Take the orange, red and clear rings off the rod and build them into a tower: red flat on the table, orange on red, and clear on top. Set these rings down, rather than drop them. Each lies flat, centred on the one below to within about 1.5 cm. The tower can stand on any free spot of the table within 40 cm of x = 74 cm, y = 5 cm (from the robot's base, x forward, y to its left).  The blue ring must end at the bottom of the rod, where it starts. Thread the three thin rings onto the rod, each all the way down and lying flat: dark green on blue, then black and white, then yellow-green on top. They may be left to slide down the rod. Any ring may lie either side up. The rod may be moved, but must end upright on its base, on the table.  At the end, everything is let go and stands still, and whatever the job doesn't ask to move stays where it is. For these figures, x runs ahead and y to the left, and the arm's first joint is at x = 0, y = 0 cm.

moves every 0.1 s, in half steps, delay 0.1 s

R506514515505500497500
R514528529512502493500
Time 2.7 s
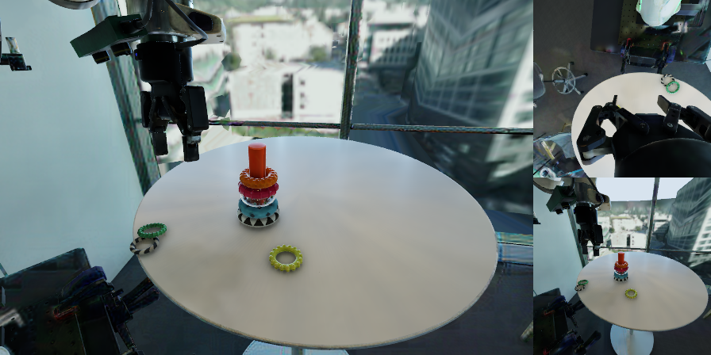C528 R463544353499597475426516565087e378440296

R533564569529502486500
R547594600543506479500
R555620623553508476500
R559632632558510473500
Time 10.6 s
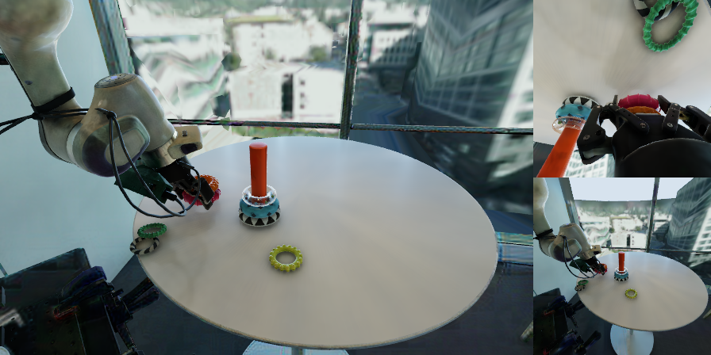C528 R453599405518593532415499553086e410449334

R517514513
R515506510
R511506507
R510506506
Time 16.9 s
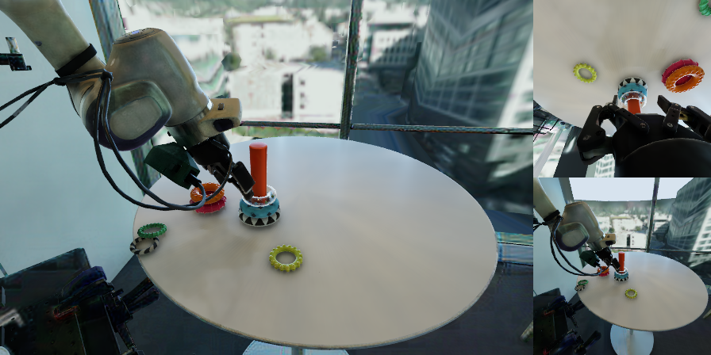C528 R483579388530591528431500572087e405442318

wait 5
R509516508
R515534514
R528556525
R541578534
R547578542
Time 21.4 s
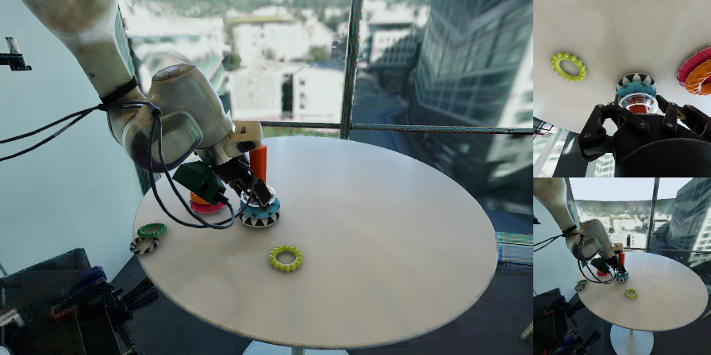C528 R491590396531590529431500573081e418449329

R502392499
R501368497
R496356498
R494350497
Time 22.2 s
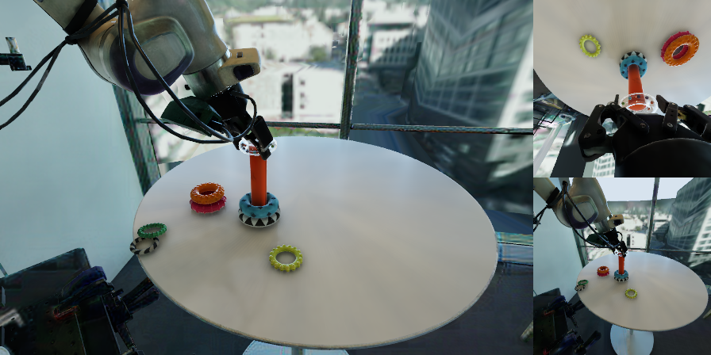C528 R492554395532590530430501571081e397440311

R424438533500494504490
R389500548500486504490
R364550556499480505490
R362598553499478505490
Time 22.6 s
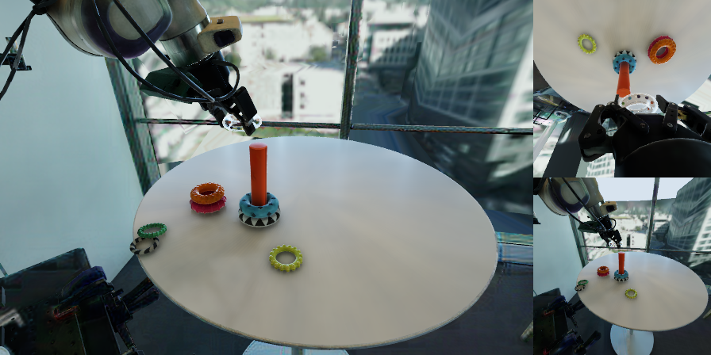C528 R482548400529590531426501567081e390439305

R376626549501478502490
R402644543504480502490
R424658540504480502490
R452654537502486503490
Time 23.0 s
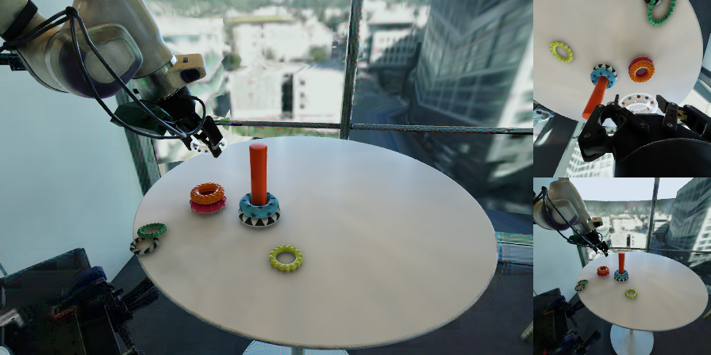C528 R462564405524591534417501556081e392439310

R475646533501492502490
R496616528
R507588524
R515554521
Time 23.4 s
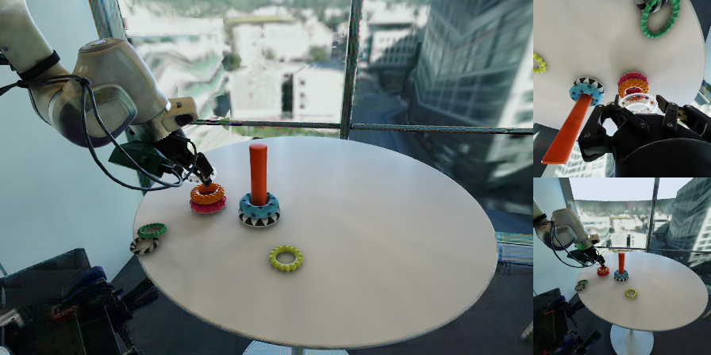C528 R454585406521591535414500552081e402443324

R517526525
R516510528
R513504527
R512502525
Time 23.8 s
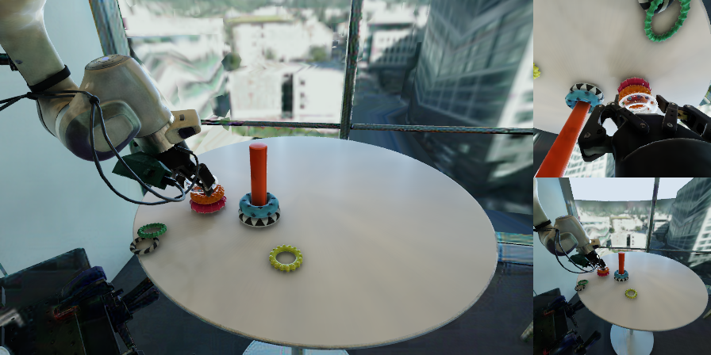C528 R455588406521591535414500552081e405445328

R511504523
R511506519
R508508514
R505508509
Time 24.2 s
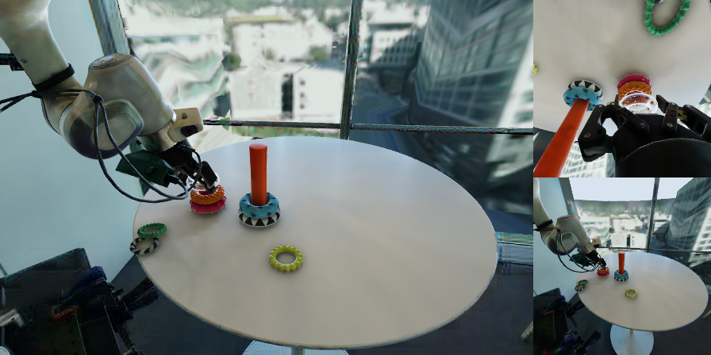C528 R456588409522591536415500552081e406446329

R502504503
hold
hold
R498496497
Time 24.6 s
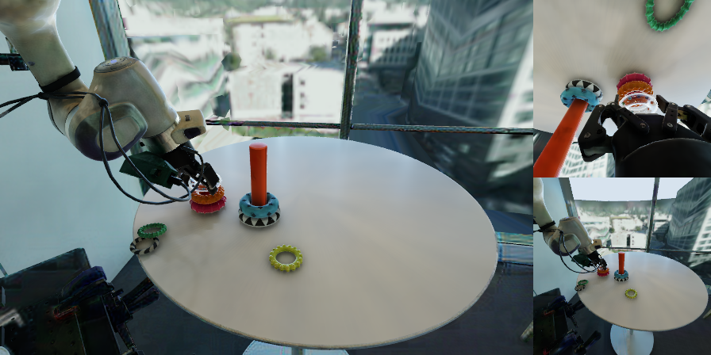C528 R457589409521591536415499552081e408446330

R498496497
R498496497
R498496497
R498496497
R498496497
R498496497
R499504498
R499512498
R502518499
R499524498
R499524498500500500514
R499522498500500500506
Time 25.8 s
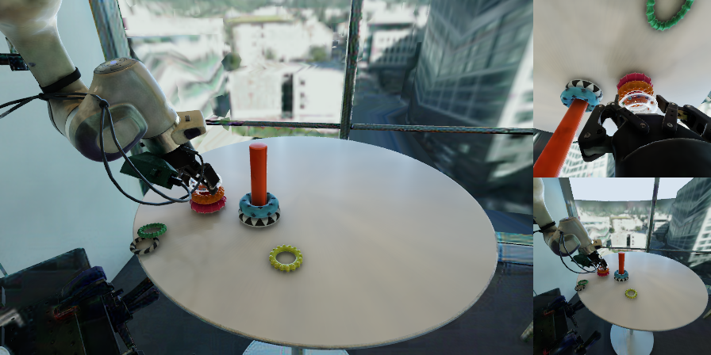C528 R457590409522591536415500552081e408447331

R499518498500500500506
R500514500
R500512500
R499512498
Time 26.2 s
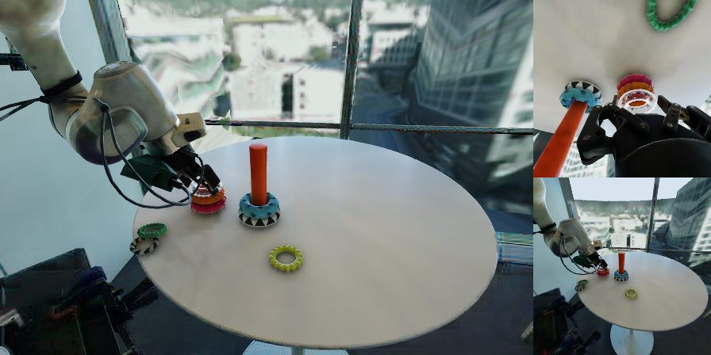C528 R457590409522591536415500553087e409447332

R499512498
R500510500
R500506500
hold
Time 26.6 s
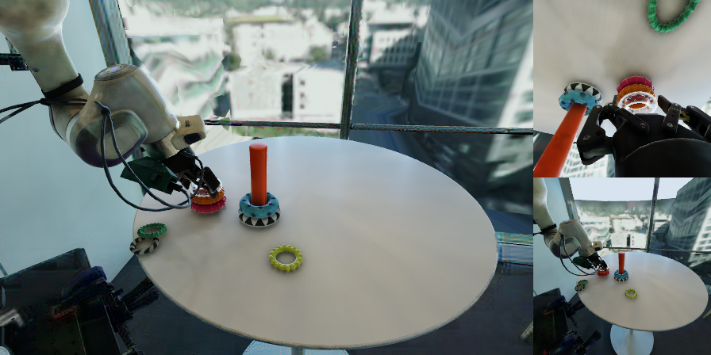C528 R457592409522591536415500553087e410448332

hold
R495486491
R486476480
R477450465
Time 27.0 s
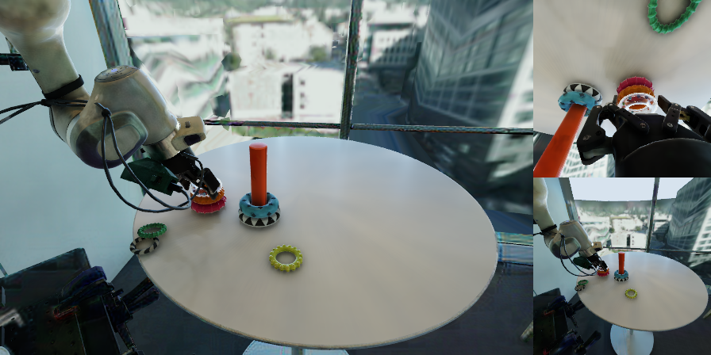C528 R457592409522591536415499552087e410448332

R469426451
R464426442492500502500
R459436434484500505500
R439462415461492513500
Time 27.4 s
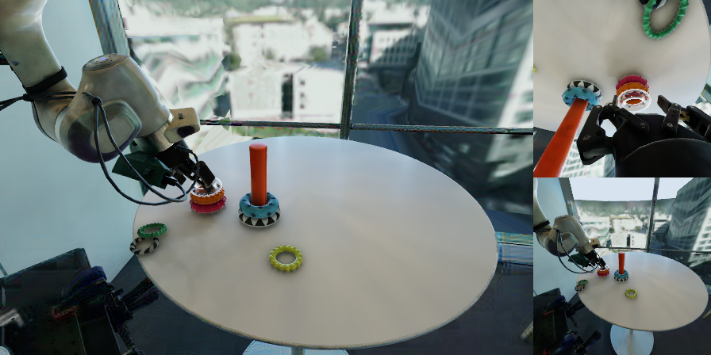C528 R454585405521591536413500550087e404444324

R414482404443482522500
R403500397427474526500
R404510399421472527500
R429514421430478522500
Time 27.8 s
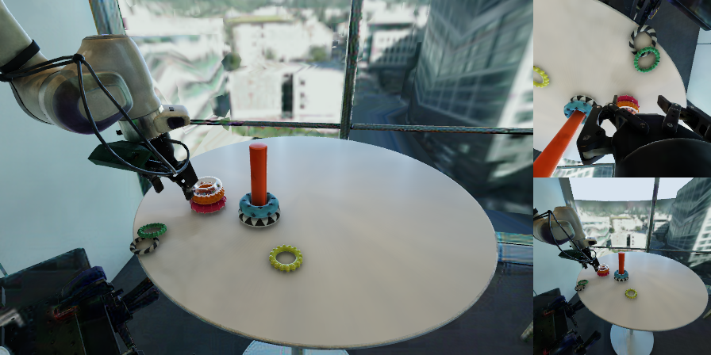C528 R440586391506600507407503537087e395441318

R451518443441484518500
R465534460463494512500
R468554470477500509500
R475566477487504505500
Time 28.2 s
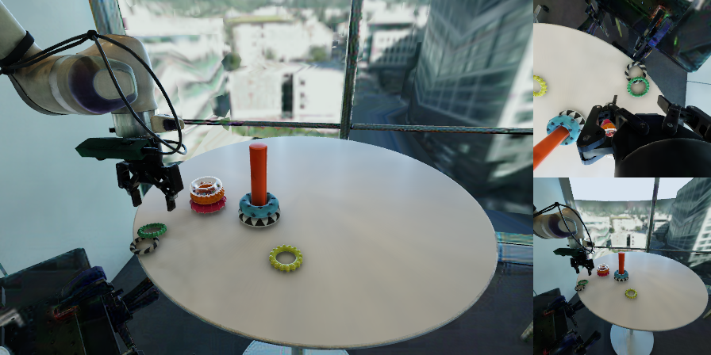C528 R433590384500599485404504528087e396441320

R482570485490506503500
R490560494496506500500
R497552499497506499500
R503532501499506498500
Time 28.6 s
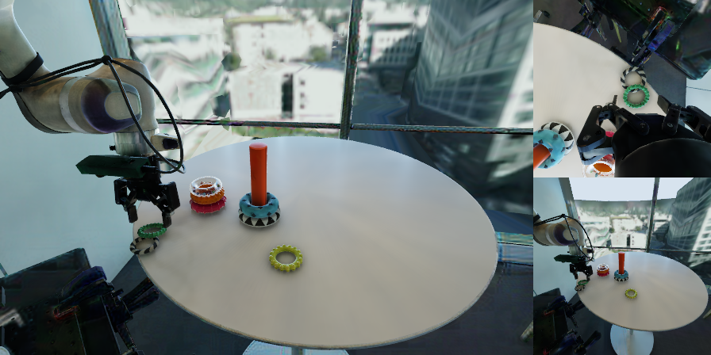C528 R431600382498598482404503527087e403443325

R505516501499508498500
R506504503499508498500
R509498504499508498500
R508498502499506498500
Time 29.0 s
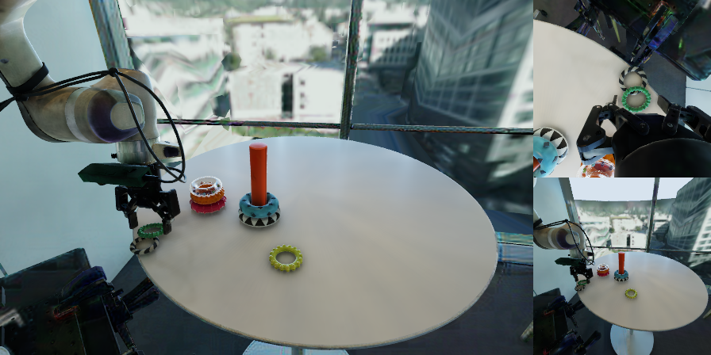C528 R430602382497598482404502527087e406445327

R507498500499506498500
R504498500499506498500
hold
hold
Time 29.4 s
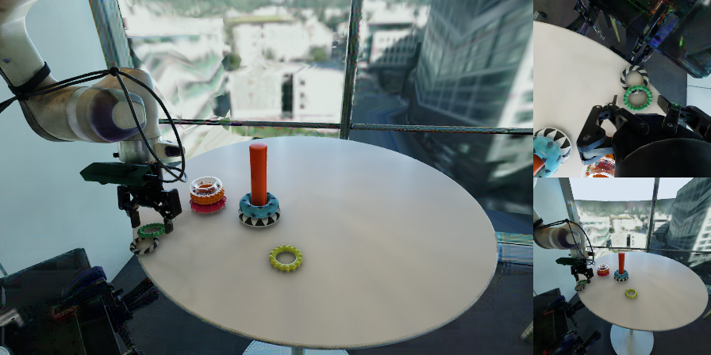C528 R431602382497598482405503530087e406445327

hold
hold
hold
hold
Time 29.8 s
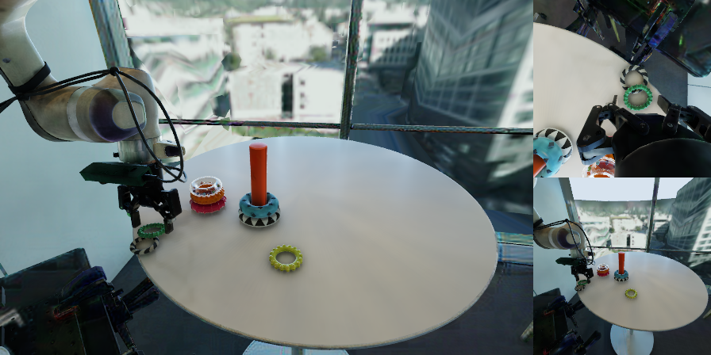C528 R431602382498598482405503530087e406445327

hold
hold
hold
R501500497497500499460
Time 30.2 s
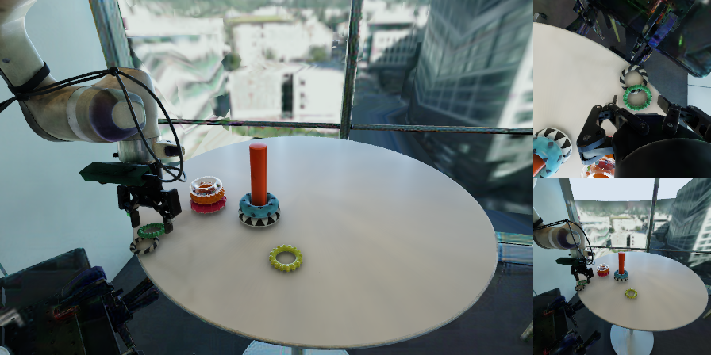C528 R431602382498598482405503530087e406445327

R502500499498500501460
R500500500500500500460
R500500500500500500468
R498502501500500500476
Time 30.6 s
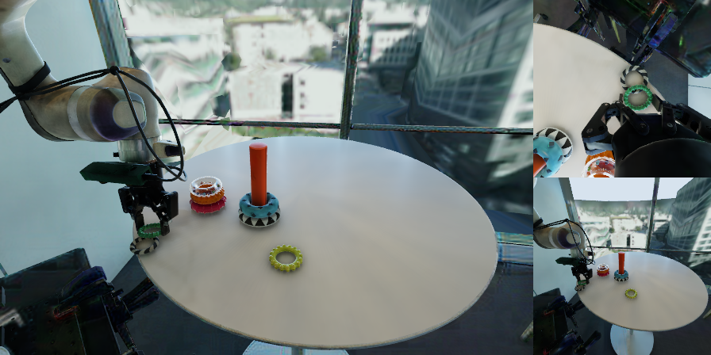C528 R431601382498598481405504530062e406445327

R497502499500500500480
R497502499500500500480
R497502499500500500480
R499502498
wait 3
R500484500
R500466500
R516420504
R534376510504500500490
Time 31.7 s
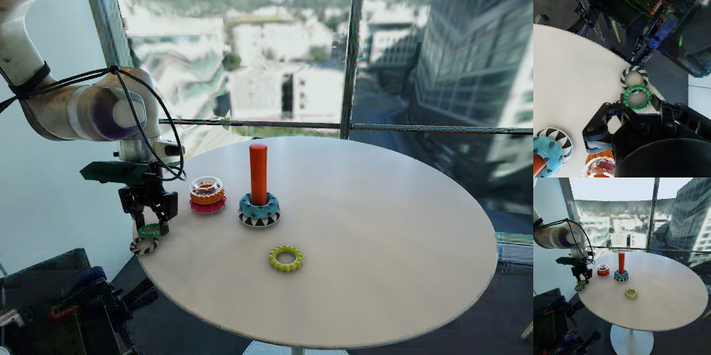C528 R431601382498598481405504531062e404444326

R566340522511496498490
R590322524514496496490
R610322522515496498490
R619330521515496498490
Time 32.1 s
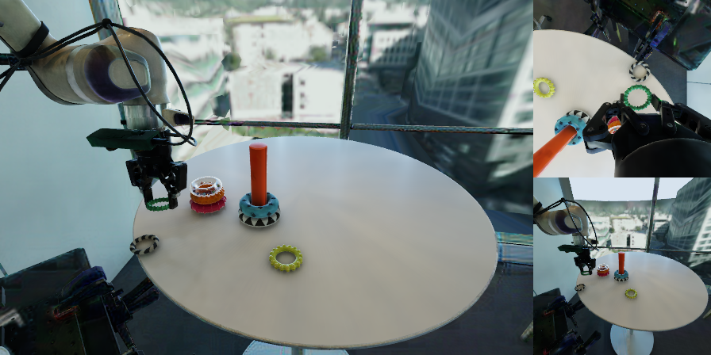C528 R443579386499599484405504532062e395441318

R626346526517496502490
R630362533515496503490
R639382539516494504490
R649398545516494504490
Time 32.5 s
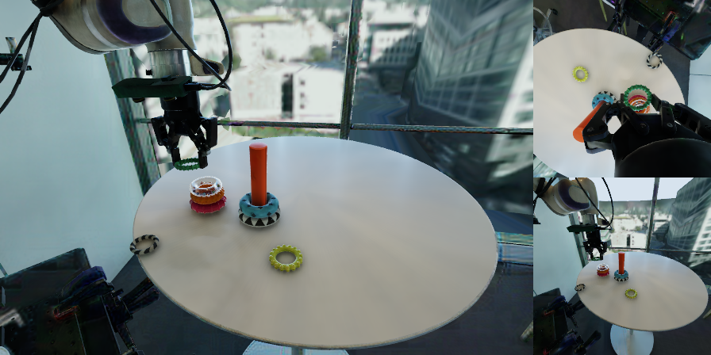C528 R463558389502600490405505532062e393440313

R653426552516494507490
R657448554514494508490
R634486551511494507490
R613512547509494508490
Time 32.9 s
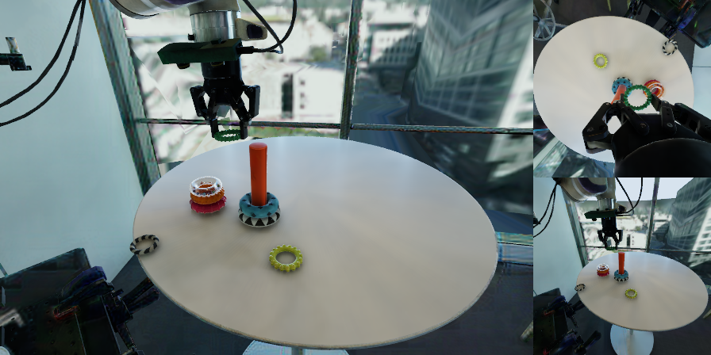C528 R485548394502600497406503533062e402441316

R572530537507494508490
R544534528505492504490
R524520521505492501490
R515504517506492499490
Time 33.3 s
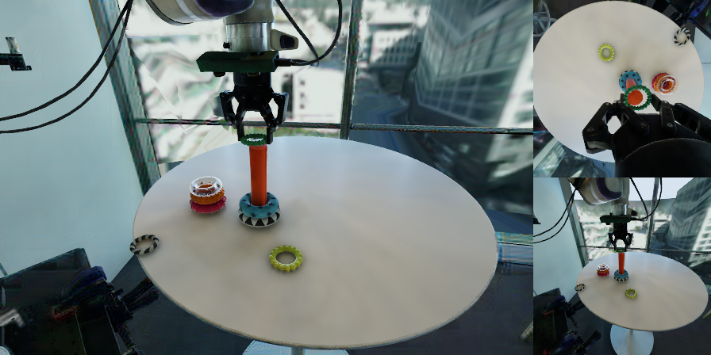C528 R493554397499600497406500533062e411444321

R513490514505492497490
R512486512505492497490
R509486511505492497490
R508488509505494497490
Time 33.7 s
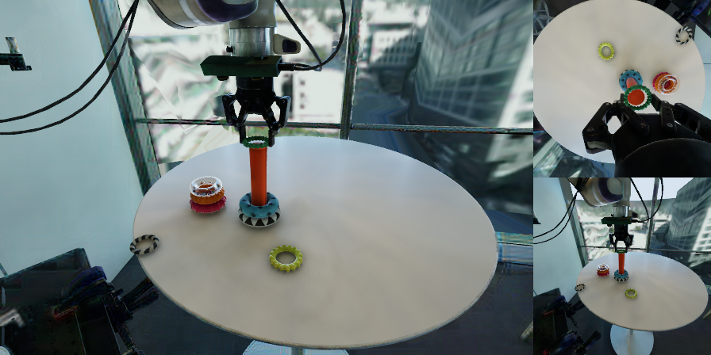C528 R494554398499600498405500532062e413445322

R503494505
R499496503
hold
R496498498
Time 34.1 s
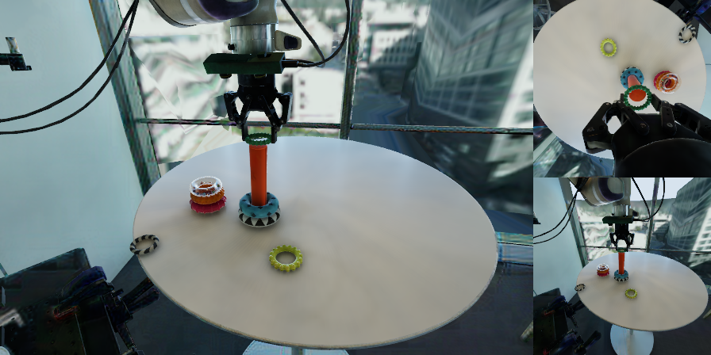C528 R495553399500600499404501530062e413445322

R496500498
R495500499
R495500499
R495500499
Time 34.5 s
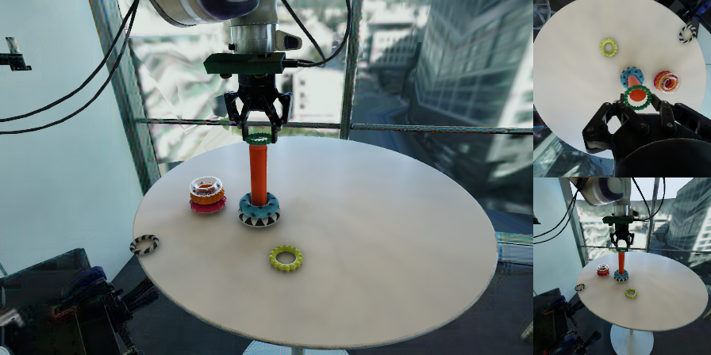C528 R495553399500600499405500530062e413445322

R495500499
R496500498
R496500498
R496500498
R496500498
hold
